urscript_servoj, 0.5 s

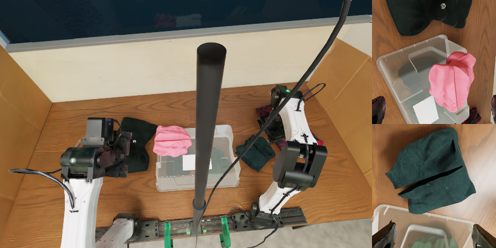R joints -15 98 90 -81 1 64, 300 -337 180, -1 -2 -100, -98 -18 1, 65. L joints -8 60 87 -85 3 -85, 208 218 321, 50 -10 -86, 84 -19 51, 92. Camera -110 26 925, 56 -3 -82, -8 -100 -3
servoj([-0.2603, 1.7149, 1.5749, -1.4207, 0.0187, 1.1162]) # right
rq_move(77) # right
servoj([-0.1332, 1.0475, 1.5109, -1.4857, 0.0531, -1.4769]) # left
rq_move(2) # left

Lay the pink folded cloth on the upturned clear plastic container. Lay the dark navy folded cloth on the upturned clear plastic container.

servoj([-0.2612, 1.6015, 1.3421, -1.2208, -0.0227, 0.2824]) # right
rq_move(76) # right
servoj([-0.1332, 1.0456, 1.5109, -1.4858, 0.0531, -1.4802]) # left
rq_move(0) # left
